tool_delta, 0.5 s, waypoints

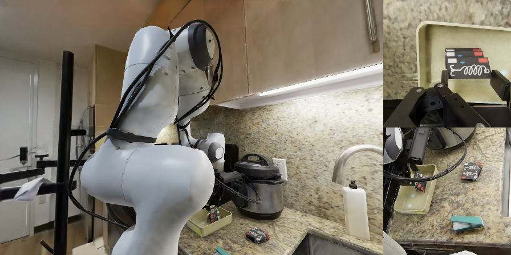R 87 330 740, -7 100 6, -76 -2 -65, 55. Camera 404, 0 -6 100, 100 4 0

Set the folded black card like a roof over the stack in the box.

R502500513502500500490
